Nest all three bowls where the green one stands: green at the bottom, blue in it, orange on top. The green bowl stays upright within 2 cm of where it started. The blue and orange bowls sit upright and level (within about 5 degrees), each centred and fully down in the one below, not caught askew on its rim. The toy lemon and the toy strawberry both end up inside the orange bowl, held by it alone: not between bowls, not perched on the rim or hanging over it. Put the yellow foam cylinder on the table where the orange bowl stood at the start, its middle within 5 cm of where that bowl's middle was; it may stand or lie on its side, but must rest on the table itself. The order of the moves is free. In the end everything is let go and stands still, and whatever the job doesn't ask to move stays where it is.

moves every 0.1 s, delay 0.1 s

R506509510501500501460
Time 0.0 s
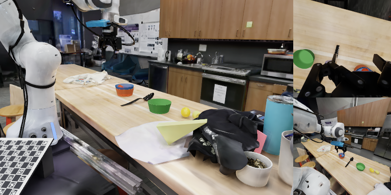C516 R454529517495600495423500564088e380442431

R512518521503500502460
R516526528504500503460
R518531534504500504460
R520532537505500505464
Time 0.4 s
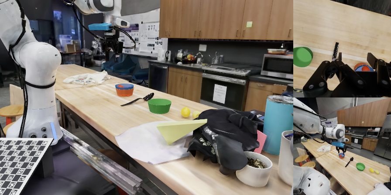C516 R458536523495600498424497565050e385440437

R520529538505500505474
R522527540505499505483
R522526541505499505494
R522526541505499505500
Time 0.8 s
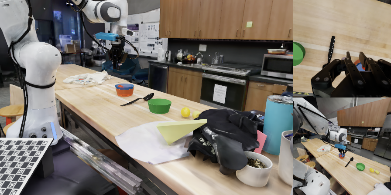C516 R462544531492600502424492565029e392439445

R523527541505499505500
R524527542505499505500
R523526541505499505500
R524527542505499505500
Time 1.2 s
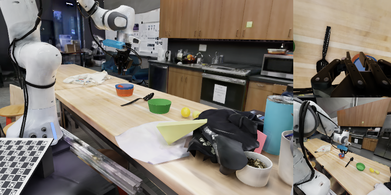C516 R468553541488599507424486564029e402439456

R524527542505499504500
R523525540505500504500
R519518532504500503500
R517515528504499503500
